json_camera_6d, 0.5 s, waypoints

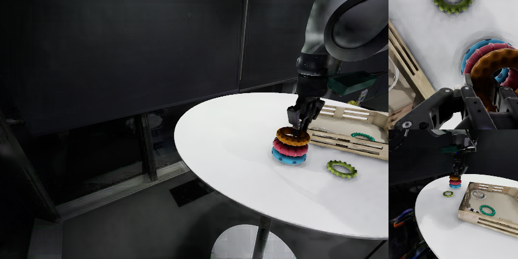R 315 5 557, 4 88 47, -87 26 -42, 25. Camera 360, -4 -88 -47
{"arm": {"position": [0.315, 0.005, 0.557], "rotation": [0.493, 0.392, -0.777, -0.869, 0.259, -0.421], "gripper": 0.025}}

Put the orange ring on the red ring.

{"arm": {"position": [0.313, 0.009, 0.562], "rotation": [0.491, 0.392, -0.778, -0.870, 0.258, -0.420], "gripper": 0.042}}
